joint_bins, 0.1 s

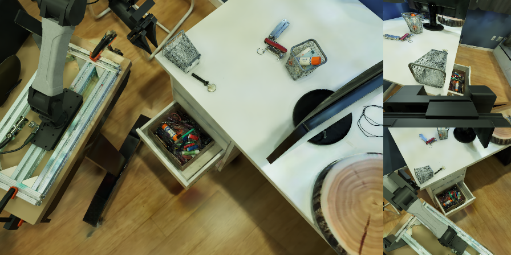R joints 89 139 92 -61 58 104, 130 372 42, 84 -19 -51, -16 -98 11, 32. Camera 508 -100 1031, -12 26 -96, 90 43 0

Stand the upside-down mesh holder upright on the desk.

127 127 126 130 128 127 128
